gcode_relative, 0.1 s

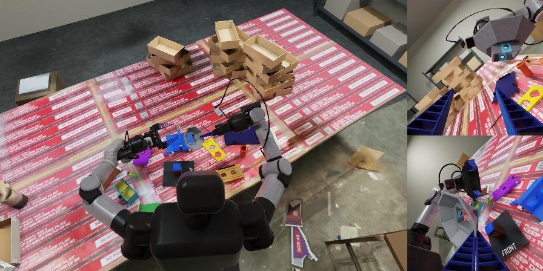R 441 -44 245, -6 96 -26, 59 -17 -79, 4. L 484 94 243, 19 -96 20, -69 -28 -66, 68. Camera -200 -37 1220, 55 -1 -83, -6 -100 -3

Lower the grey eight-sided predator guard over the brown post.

T1 G91 G1 X0.0 Y0.0 Z0.0 A0.0 B0.0 C0.0 S0.0
T2 G91 G1 X-2.4 Y-0.2 Z-2.6 A-0.4 B0.1 C-0.4 S67.8
